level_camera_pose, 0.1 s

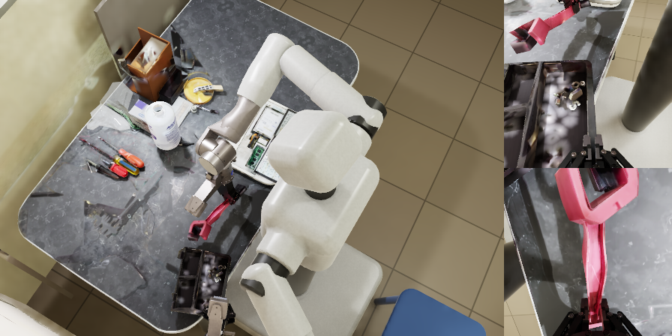R -69 1597 579, 10 99 -12, -75 15 64, 14. L -84 1604 277, 12 57 81, 99 3 -16, 5. Camera 1649, 0 92 39, 100 0 0
R483899395510599488425515564014 L479901319512557581599503484005

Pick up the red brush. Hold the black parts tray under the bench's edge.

R483901397511599493426512566000 L473902321508557582599504487000
